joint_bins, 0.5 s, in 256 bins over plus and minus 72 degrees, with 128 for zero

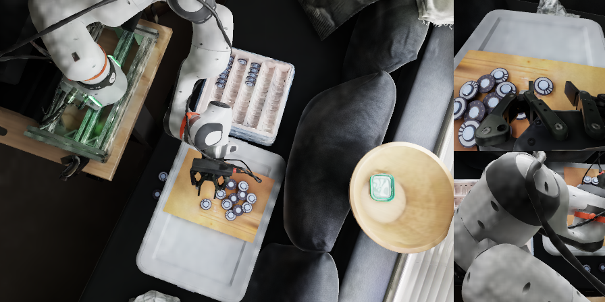R joints 51 78 -51 -131 -38 182 -37, 440 -217 -120, 12 -76 -64, -98 -19 4, 53. Camera 553 -318 1200, -7 20 -98, 94 34 0

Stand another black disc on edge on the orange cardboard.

128 128 128 128 129 128 127 154
